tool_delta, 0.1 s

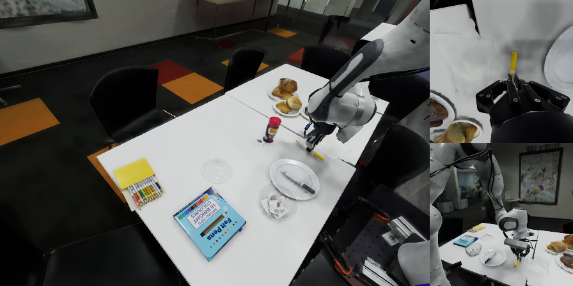R 464 583 577, 0 100 1, -80 0 -60, 14. Camera 607, 5 71 70, 100 -8 0

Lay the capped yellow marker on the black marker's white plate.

R514537443499501497486
